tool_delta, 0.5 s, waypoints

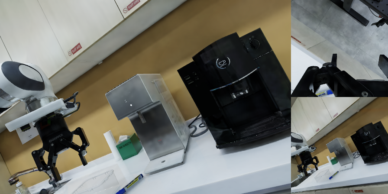R -265 75 462, 6 98 -19, -98 2 -20, 74. Camera 272, 2 -3 100, 89 46 0

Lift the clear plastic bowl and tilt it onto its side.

R391501495503493460492
